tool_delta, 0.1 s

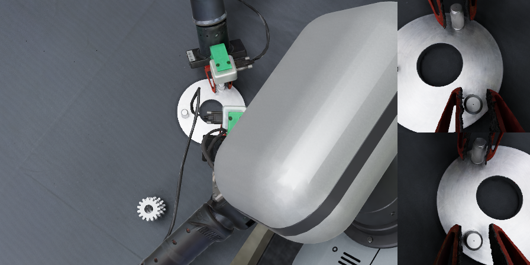R 44 928 287, 16 74 -65, -97 1 -24, 22. L 61 932 195, 1 75 67, 100 1 -3, 21. Camera 958, 0 98 20, 100 0 0

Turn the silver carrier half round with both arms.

R500500500500499500541 L501502499499500499525
